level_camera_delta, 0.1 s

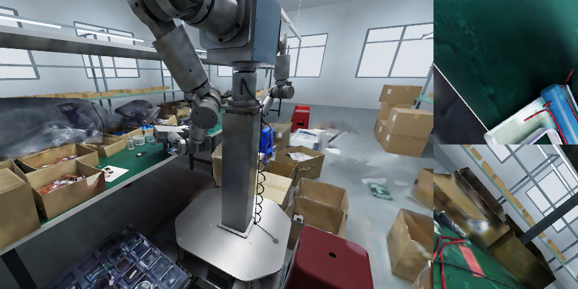R 106 112 1289, -82 33 46, -48 0 -88, 162, tips -100 4 163, -213 -171 119, -192 -197 120, -52 -80 41, -35 -101 42. L -237 383 885, -10 99 4, -91 -11 40, 67, tips -107 45 149, -139 122 144, -108 132 149, -47 84 39, -29 104 39. Camera 401, 0 37 93, 100 0 0

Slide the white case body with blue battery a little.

R500500500i500500500m500500500r500500499 L513499517501487498496t500500500i500500501m500500499l500500500
